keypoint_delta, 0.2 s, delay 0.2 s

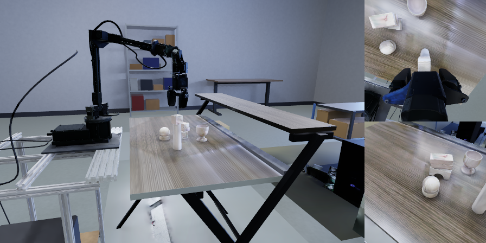R -17 119 742, 0 100 -1, 60 -1 -80, 56. Camera 283, 0 24 97, 100 0 0

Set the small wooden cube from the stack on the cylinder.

done
